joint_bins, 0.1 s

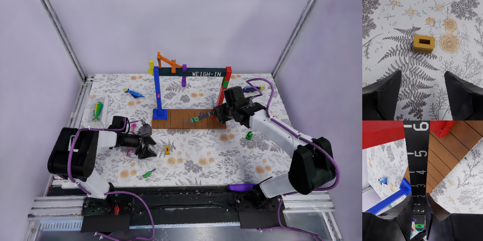R joints 24 81 59 -28 12 88, 355 -148 164, 67 7 -74, -68 -34 -65, 16. L joints -8 91 32 -4 63 53, 240 131 44, 7 -92 -39, -98 -13 12, 61. Camera -199 42 899, 57 -4 -82, -3 -100 2

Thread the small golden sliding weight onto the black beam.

128 128 128 128 128 128 0 129 133 125 138 130 126 179
